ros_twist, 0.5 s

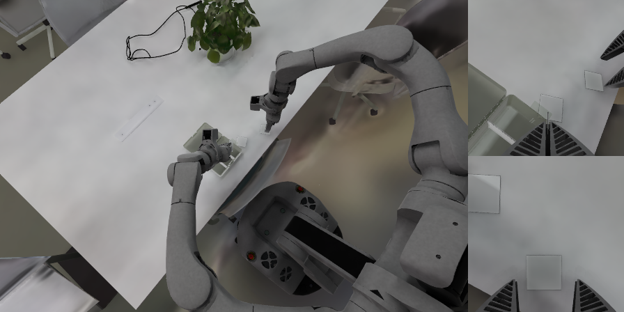R 480 -267 56, 0 0 -100, 50 -87 0, 60. L 538 -57 121, 5 -59 -80, -79 -51 33, 1. Camera 308 199 1093, 18 -23 -96, -78 -63 0

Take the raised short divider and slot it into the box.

right_twist: {linear: {x: -0.002, y: 0.001, z: -0.002}, angular: {x: 0.00, y: 0.00, z: 0.00}}
right_gripper: {position: 0.061}
left_twist: {linear: {x: 0.012, y: 0.082, z: 0.004}, angular: {x: 0.42, y: -0.25, z: -0.51}}
left_gripper: {position: 0.000}
